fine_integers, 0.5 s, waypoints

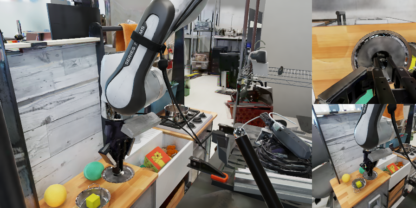R 565 204 213, 1 5 -100, -2 100 5, 16. Camera 119 684 638, 51 -80 -32, -84 -54 0
56545,20438,21254,-312,31255,706,1647

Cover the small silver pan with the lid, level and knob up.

59413,26767,20212,-148,31416,63,0
